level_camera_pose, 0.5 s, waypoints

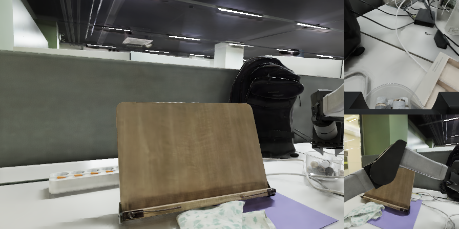R 553 198 774, 60 49 63, 76 -9 -65, 35. Camera 281, 0 10 99, 100 -3 0
R638549443560549563576491435035

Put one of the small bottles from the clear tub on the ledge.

R637555443560552561576489436034
